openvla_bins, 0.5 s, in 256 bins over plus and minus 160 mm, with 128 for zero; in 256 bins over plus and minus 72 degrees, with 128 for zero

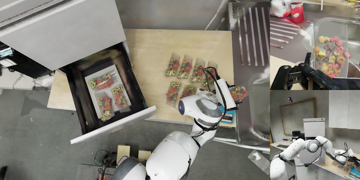R 537 21 778, 94 -17 28, 24 94 -25, 88. Camera 952, -11 -24 -96

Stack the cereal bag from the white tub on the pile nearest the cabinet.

139 126 132 128 128 128 254
